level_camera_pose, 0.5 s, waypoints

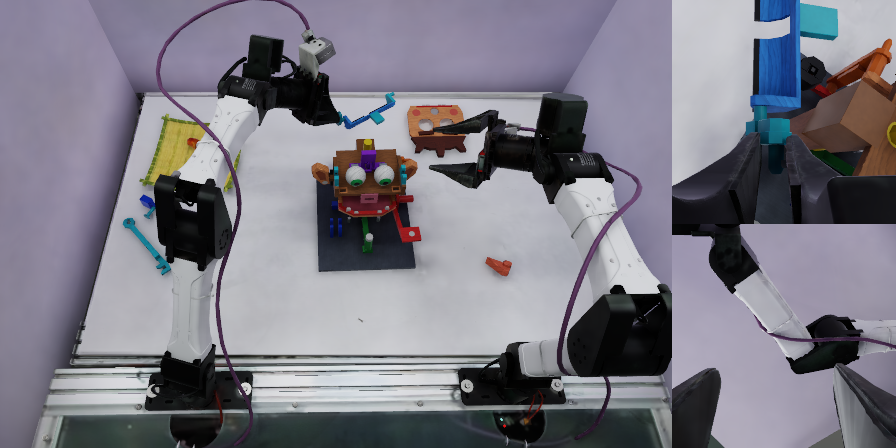R 183 624 499, -87 29 40, 0 81 -59, 60. L 2 736 675, 82 45 36, 53 -32 -79, 15. Camera 954, 1 87 49, 100 -1 0
R546656375413529540500581441060 L500684419582545536553468421015

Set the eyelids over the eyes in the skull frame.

R542644360402505520504600495061 L502650389592530524538432437000
